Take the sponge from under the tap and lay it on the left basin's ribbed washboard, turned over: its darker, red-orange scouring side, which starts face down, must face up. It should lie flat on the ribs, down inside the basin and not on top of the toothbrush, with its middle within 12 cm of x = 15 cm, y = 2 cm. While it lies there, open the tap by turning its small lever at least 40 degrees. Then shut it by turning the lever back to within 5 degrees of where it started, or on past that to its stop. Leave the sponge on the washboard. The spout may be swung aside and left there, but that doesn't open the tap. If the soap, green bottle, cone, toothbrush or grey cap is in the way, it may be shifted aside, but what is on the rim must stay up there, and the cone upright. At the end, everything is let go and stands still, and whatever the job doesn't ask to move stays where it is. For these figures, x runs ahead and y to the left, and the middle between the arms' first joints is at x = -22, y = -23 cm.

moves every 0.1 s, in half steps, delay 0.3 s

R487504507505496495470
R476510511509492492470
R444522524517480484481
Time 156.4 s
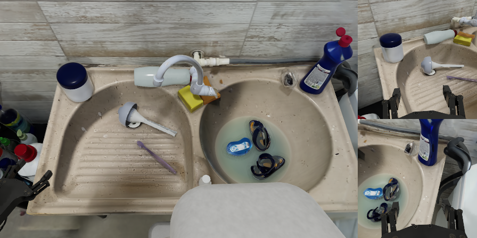C563 R629658328470557576593502536072e625663214 L411661300535527590593500463073e433647175

R420532538527472474500e484508481
R399540544532466469500e486506481
R391552544530462467500
R385552547532460467500
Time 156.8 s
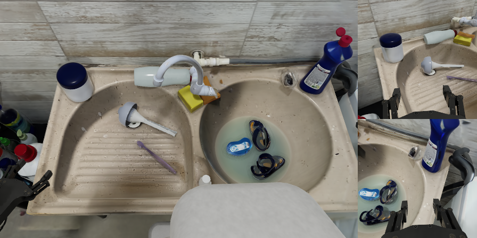C563 R619661334467550580587483546043e623665213 L411661300535527590593500463073e433647175

R386548549534460466500
R385548547534462468500
R387548547534462466500
R387550547532462467500
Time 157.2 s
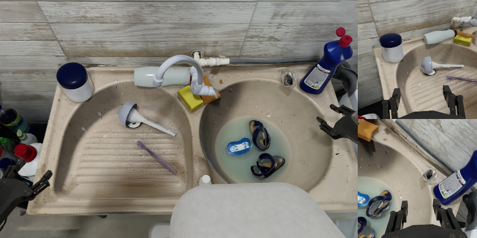C563 R597671344457540581563449559043e621666214 L411661300535527590593500463073e433647175

R390548548532462467500
R390548548534462468500
R390548548534462468500
R390550548532464469500
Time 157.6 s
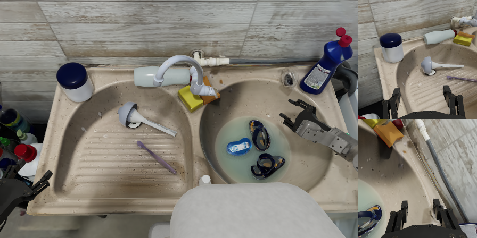C563 R575681354445533577530422555043e622668224 L411661300535527590593500463073e433647175

R390546550532464469500
R397542547529466471500
R407538544528470476500
R435524532519480484500
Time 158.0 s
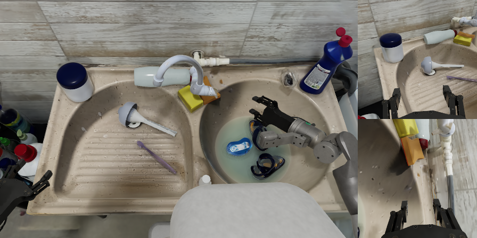C563 R553692363433531568495407537043e618672240 L411661300535527590593500463073e433647175

R457514519510488490500
R482504510505494495500
R490500502
hold
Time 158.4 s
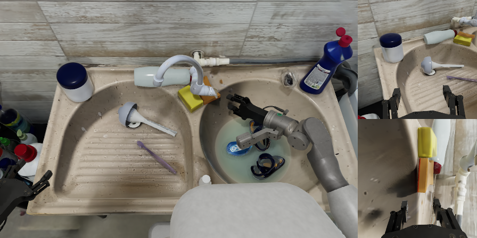C563 R539699370428531561477405521043e613674252 L411661300535527590593500463073e433647175

hold
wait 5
R490504508
R479510519
R469508525
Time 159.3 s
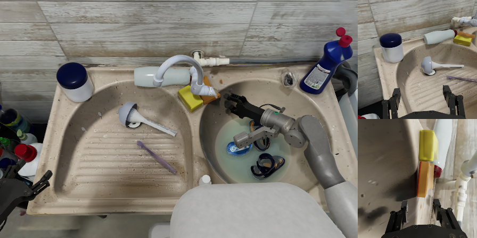C563 R538699370427531561476405520043e611674255 L411661300535527590593500463073e433647175

R466506530
R469502527
R474498524
R486498513500500500465
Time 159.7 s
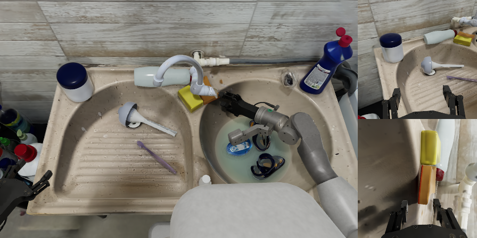C563 R531701375427532560476405521043e607674259 L411661300535527590593500463073e433647175

R497498505500500500465
R502502502500500500477
R502502500500500500494
R505490497500500500495
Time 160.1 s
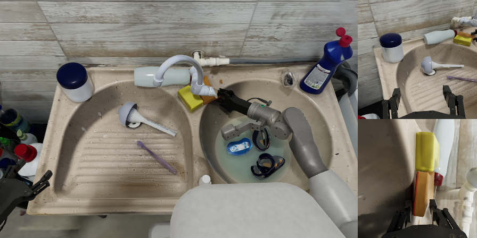C563 R529700377427531560476405520014e604674262 L411661300535527590593500463073e433647175

R509478494500500500495
R533466474491506506490 L515502505502504502500
R556462455481510514500 L529502510505510505500
R554472447468512523500 L564504523510520510500e487502507
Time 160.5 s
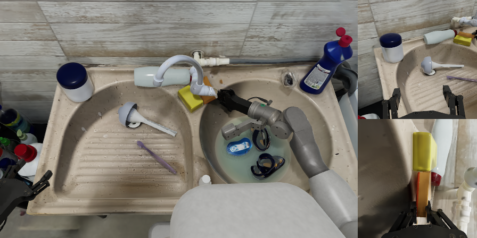C563 R529698377426531560477405520012e606674260 L411661300535527590593500463073e433647175

R538476447458516532500 L593506535515530513500e479506515
R512480452453518537500 L617508540517536515500
R497484456449518538507 L626506544519538514500
R487484458447516540500 L630506546519540514500
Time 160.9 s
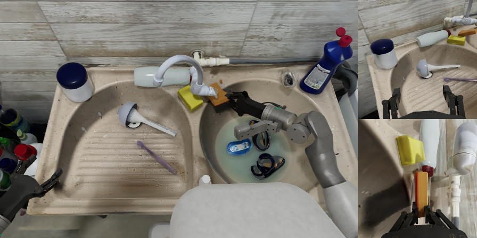C563 R538690366426532559500412548009e610676251 L425663305547523585585512449073e430649178

R487482460448516542500 L630506544520540516500
R489482459447518540500 L630504544520540516500
R489482459447518540500 L630504544520540516500
R487482460447518540500 L630506544520540518500
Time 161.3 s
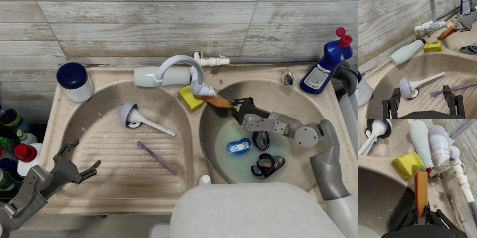C563 R536687357423533555530443576010e607679244 L450665314566519572566529431073e420652188

R489484459447518540500 L626506543520540516500
R489482457447518540500 L626508543520542516500
R489482459447518540500 L624508543520540518500
R487480460448518542500 L622514543518534517500
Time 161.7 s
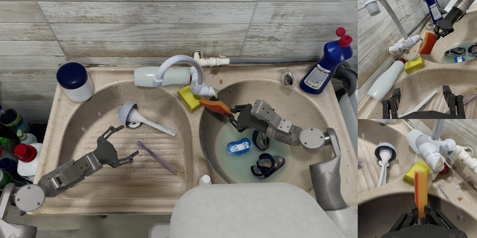C563 R534684350421532552549482585010e601682238 L473666322580519556544545422073e410655205

R489482459446518542500 L620518544515528513500
R492484463449518538500 L609524542508516507500
R493484467452518535500 L603528539504508499500
R495488477467512526500 L571524528
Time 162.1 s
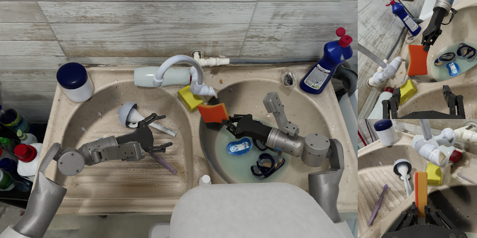C563 R531681341418529550557533575010e591685231 L498671330589525538518558421073e405659230

R497492486481508516500 L545516517
R501498494491504508500e500498490 L519508510
Re513498495 L507502503
R504506499
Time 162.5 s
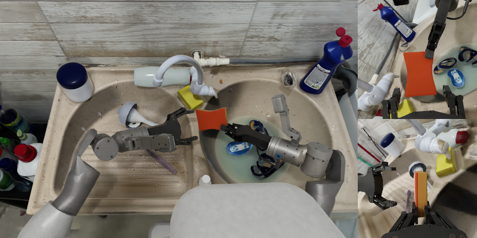C563 R529678336417526550554561558010e581686227 L513676336590524535515560421073e413668242

hold
hold
L516502507500500502500
L533504511503500503500
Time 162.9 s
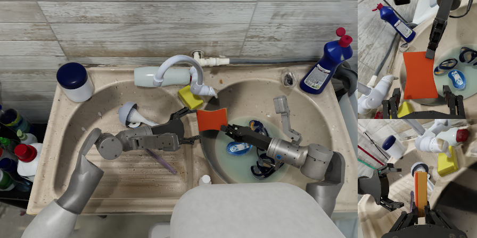C563 R529678335417525550553562557010e581686226 L514677336591524535515560421073e415670244

L548504512505502503500
L552506513
Re526496498 L544506513
Re533496499 L535506511
R502504500 L518504506500502500463
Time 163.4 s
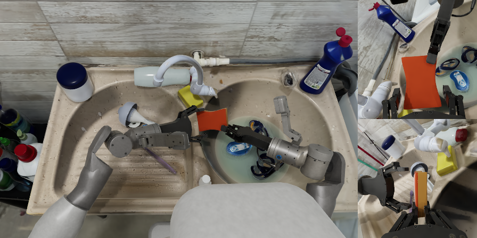C563 R529678335417525550553562557010e582686226 L522678339590526535513562422073e419672247

R498500500 L506500501500502500463
L500498500500500500475
Re518498500 L500498500500500500488
R500498500500500500534e524496499 L500498500500500500488
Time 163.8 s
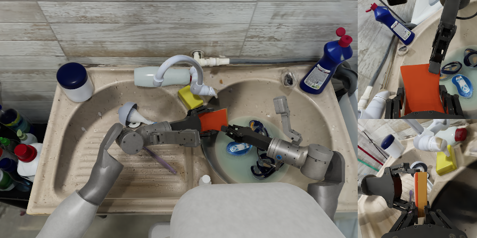C563 R530679335417526550554562557010e585685226 L526679341590526535512562422048e422674251

R500498498500500500534 L500500500500500500488
R511498494500500498523
R522494489500500498506
R543488481502500500500e552486477 L485500499
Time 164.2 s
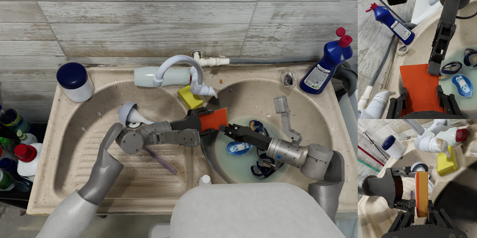C563 R529678335417525550553562557038e588685225 L526679341590526535513562422048e422674251

R556484474504500501500e567478467 L471502500
R544498505519492502500 L435512493489492504490
R520500535535482509500 L407522487477484509490
R505510560541478510500 L393528476465474516490
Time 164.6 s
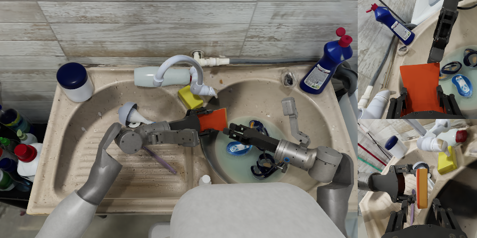C563 R536676331417524550553562559043e594683225 L524679341590525535513562422048e420673248

R497508572547476510500 L391532468453466520490
R494506579550474512500 L394532462451466521490
R498504584548476514500 L394530462451466521490
R493498590535484511500 L394532463452466523490
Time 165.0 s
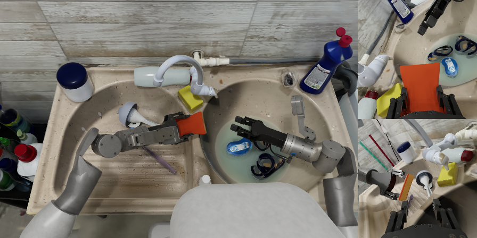C563 R537676340408503539536542583043e602680235 L503684337580544541523541412048e411666241

R482492590524492507500e490462623 L395532467454466522490
R484484569513498505500e504464583 L402536470459470517490
R494492548 L408542473463472516490
R504492530 L413556476466476515490
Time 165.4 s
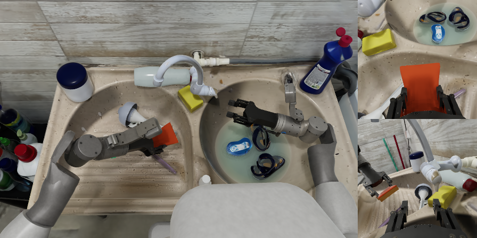C563 R534677355403487522520519596043e601678258 L481691329561570538542512410048e404658235

R506490517 L420560480472480512490
R506492511e526486505 L426568481475482509490
R508494510e530484506 L431572482477484509490
R510500510 L447566483481488506490
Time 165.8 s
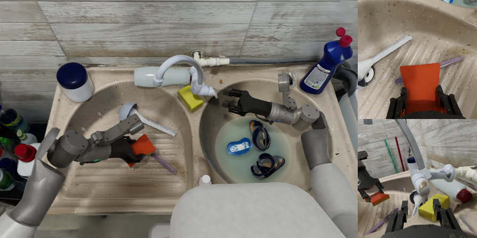C563 R532677359403488521519517597043e601674267 L464701324547583529557496418048e400653234

R511494512 L460556486487492505490
R506494509 L479542490495496503490e495492497
R503496505 L492532491e497494497
Re522486506 L494518493
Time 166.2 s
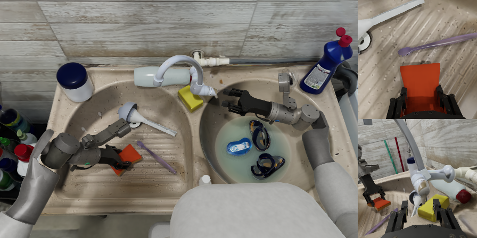C563 R532677360403487522520517597043e603672267 L453714321541588522564489424048e399651232

Re519488504 L497508495
R502506500 L497504497
L498504498
L498504498
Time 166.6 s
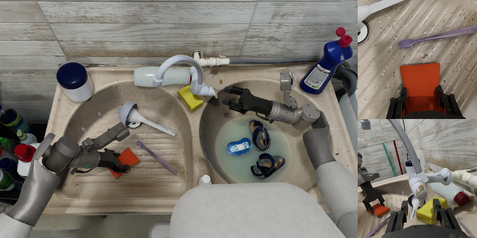C563 R533676361404487523520517596043e605672267 L452717320541589522564489424048e399651232

L498504498
L498504498
L498504498
L498504498
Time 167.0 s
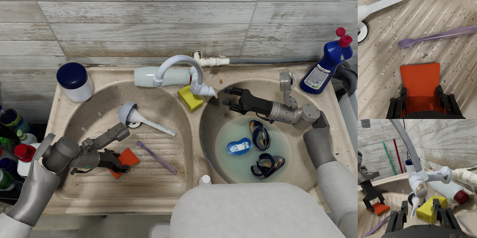C563 R533676361404486523520518596043e605671267 L452717320541589522564489424048e399651232

L498504498
L498504498
R488496503 L498504498498500500525
R477492507 L498504498498500500525
R463490508 L500490498498500500518
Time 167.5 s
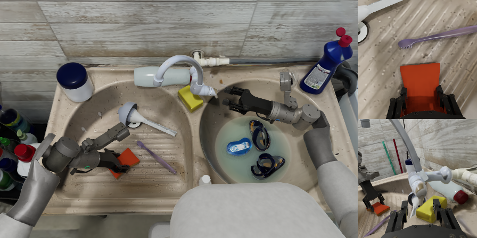C563 R533676361404486523520518596043e605671268 L452717320541589522564489424048e399651232

R457490509 L498476498
R462492506e495494515 L493440506503500497500
R470494504e499492515 L487412507507500494500
R484498501500498500473 L465400499519500486500
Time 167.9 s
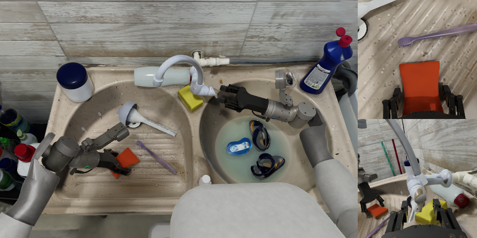C563 R526674363404486524521518596043e604671270 L452714320541589521564488424072e398648231

R494498501500500500473 L446398489530500477500e501472400
R496498499500500500483 L438410479529498475500e520498393
R498500500500500500489 L440416476527496474500
R498500502488498501488 L456444485519496482500
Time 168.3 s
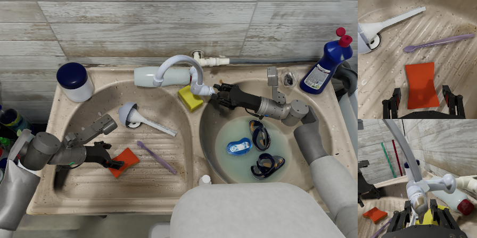C563 R524674363404486523520518596028e603670271 L447696320550581531563491423072e397645224

R498500502478496501488e513488505 L470466494512496489500
R498500500458492503490e518484508 L487482499507500496500e497482484
R498500500441490502490 L494492501e490472492
R498500500437488501490 L496502499
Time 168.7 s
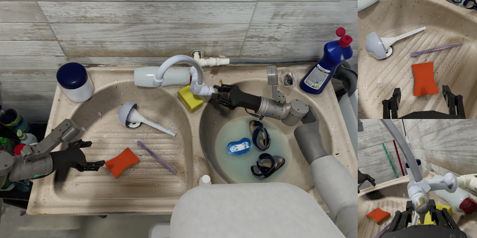C563 R524674363403487522518526595028e604669272 L438684317560568542562493422072e401646210

R498500500437488501490
R498500498437488503490
R498500498437488503490 Le491480498
R498500498453490502490 Le491476498
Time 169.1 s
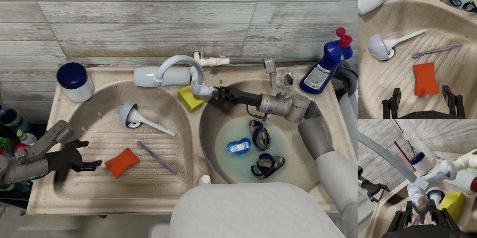C563 R524674364402495518509571570028e606666274 L438684317560567543562494422072e400643209

R498500498470492502490 L497502497
R497498497484496501490 L500498500
R497498497
hold
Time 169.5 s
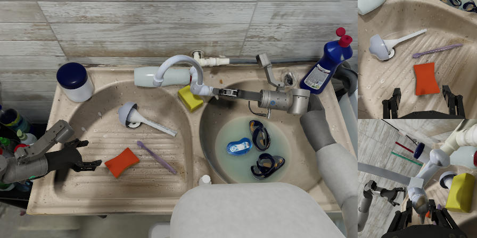C563 R524674364401499513505589546028e605664277 L437683317560567543562494422072e400641208

hold
hold
hold
hold
